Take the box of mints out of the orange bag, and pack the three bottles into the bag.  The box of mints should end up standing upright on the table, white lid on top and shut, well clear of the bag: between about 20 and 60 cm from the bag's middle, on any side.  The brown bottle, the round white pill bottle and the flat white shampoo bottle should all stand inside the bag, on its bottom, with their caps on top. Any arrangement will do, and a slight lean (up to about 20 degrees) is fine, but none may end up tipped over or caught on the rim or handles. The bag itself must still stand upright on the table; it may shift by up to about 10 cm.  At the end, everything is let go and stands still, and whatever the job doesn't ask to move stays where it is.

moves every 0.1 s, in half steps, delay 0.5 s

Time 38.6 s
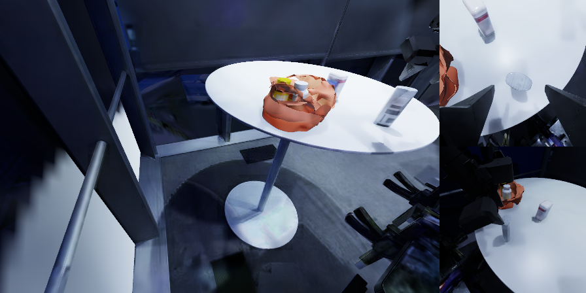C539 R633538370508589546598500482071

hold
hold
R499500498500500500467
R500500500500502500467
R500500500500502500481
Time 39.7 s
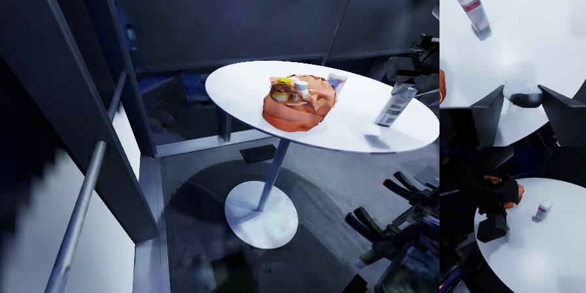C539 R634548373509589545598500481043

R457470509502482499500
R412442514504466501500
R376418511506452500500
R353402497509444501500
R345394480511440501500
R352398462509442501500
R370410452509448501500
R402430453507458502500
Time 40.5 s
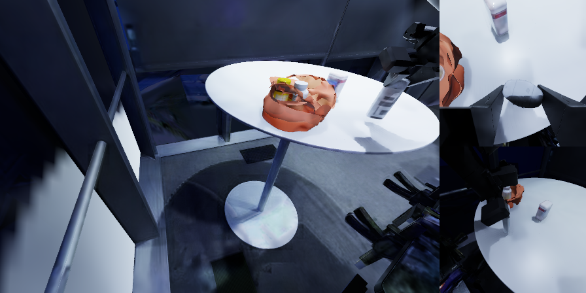C539 R622540375502588548600500497043

R440458468504474501500
R477482486502490501500
R495498497
hold
hold
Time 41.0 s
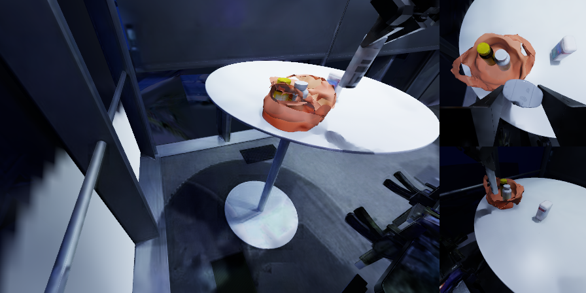C539 R587516368477584549590500544043

hold
R488514510498500499500
R464560532493504496500
R439612552488508495500
R428648558486508494500
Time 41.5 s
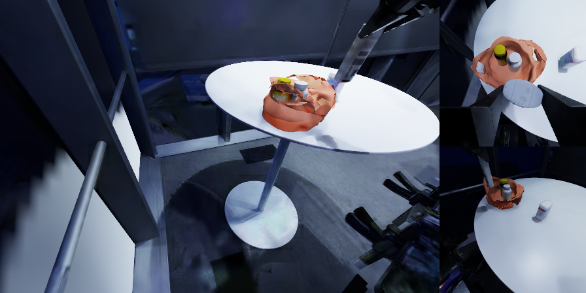C539 R582513365472583548586499551043

R435644547488508495500
R456602528493506496500
R482544510
R497508503
hold
hold
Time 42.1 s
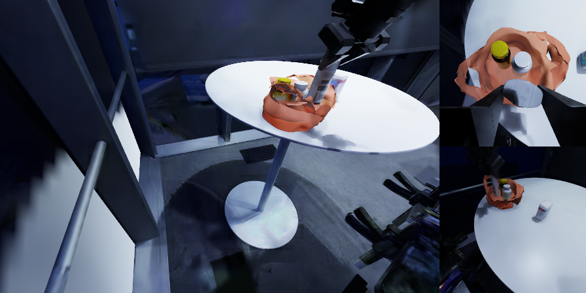C539 R571536374478588542588500547043

hold
R500502500
R501506502
R501508502
R501508502
R502508499
R502508499
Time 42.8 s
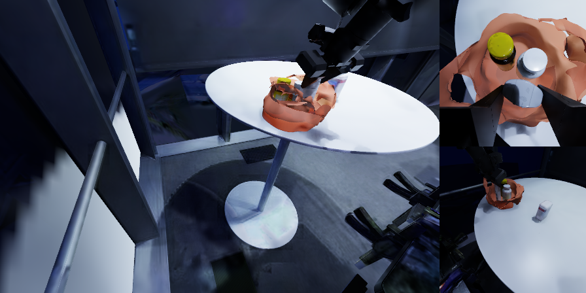C539 R567545376480589541589500545043

R500504500500500500518
R500502500500500500518
R501500502500500500511
hold
hold
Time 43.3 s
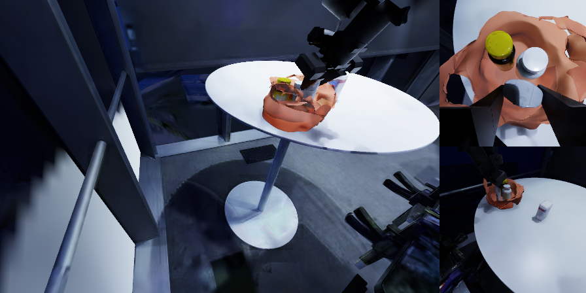C539 R567547376480589541590500545043

hold
R503472495502500501500
R513410481507500504500
R524362470512500505500
R524376470510500505500
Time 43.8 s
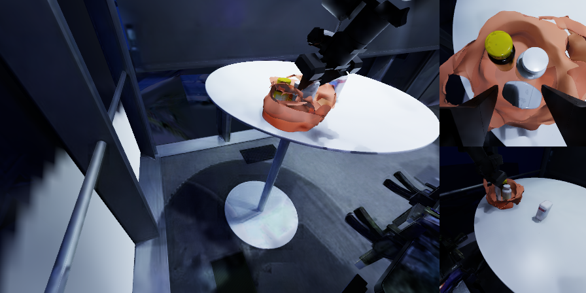C539 R567547377480589541590500544061

R514442483
R503490495
R500504500
hold
hold
hold
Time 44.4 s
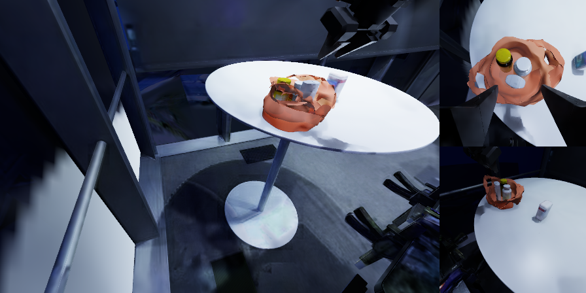C539 R570525372477585547590500545061

hold
hold
hold
hold
hold
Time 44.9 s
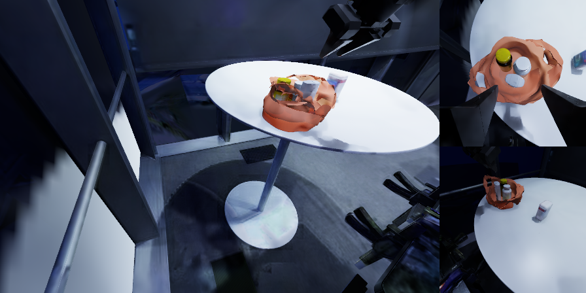C539 R571525372477586546590500545061

hold
hold
hold
hold
hold
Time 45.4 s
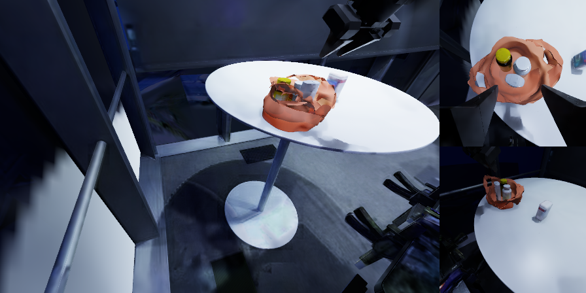C539 R571525372477586546590500545061

hold
